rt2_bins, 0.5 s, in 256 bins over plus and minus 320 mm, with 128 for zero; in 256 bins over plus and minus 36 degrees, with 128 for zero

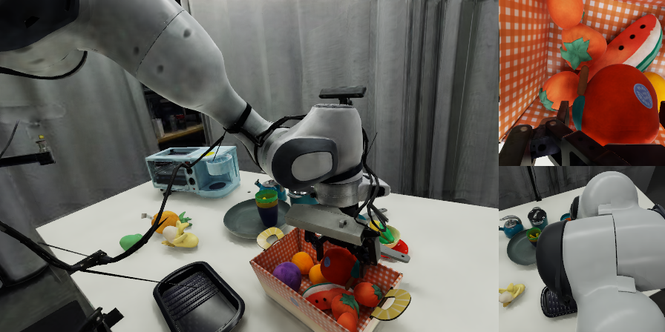R 586 -283 84, 0 0 -100, -1 100 0, 88. Camera 175 -469 486, 67 67 -32, 66 -74 -15

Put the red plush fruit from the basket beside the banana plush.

0 127 129 129 127 127 127 116
